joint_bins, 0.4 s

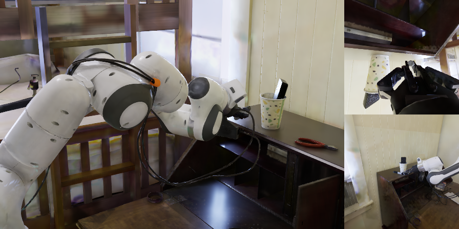R joints -32 37 41 -100 -29 189 -1, 837 112 156, 82 33 -47, -37 93 0, 17. Camera -193 -897 613, 56 77 -30, 81 -59 0

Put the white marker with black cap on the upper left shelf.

128 128 128 129 127 128 129 0
